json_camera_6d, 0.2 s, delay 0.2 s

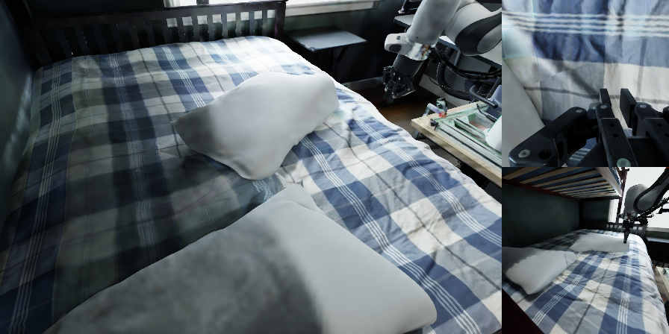R 479 -242 1001, -5 60 80, 40 74 -54, 17. Camera 749, 1 -74 -67
{"arm": {"position": [0.479, -0.242, 1.001], "rotation": [0.915, -0.293, 0.276, 0.400, 0.744, -0.535], "gripper": 0.017}}

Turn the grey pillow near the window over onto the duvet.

{"arm": {"position": [0.452, -0.258, 1.063], "rotation": [0.915, -0.302, 0.268, 0.399, 0.776, -0.489], "gripper": 0.017}}
